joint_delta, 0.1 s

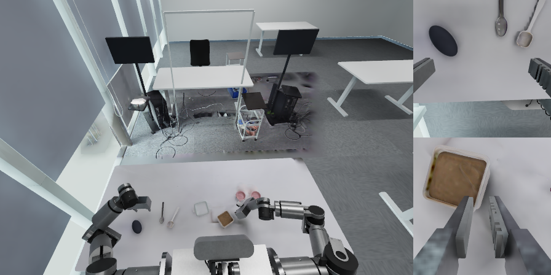R joints 155 -67 -4 97 59 -54 -144, 389 -176 141, 16 40 -90, 70 -69 -17, 12. L joints -127 -59 131 -116 -53 115 -54, 382 431 262, 2 -4 -100, -2 -100 3, 78. Camera -61 43 1345, 70 -3 -72, -5 -100 -1

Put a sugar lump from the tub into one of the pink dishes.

R513467424461471611444499
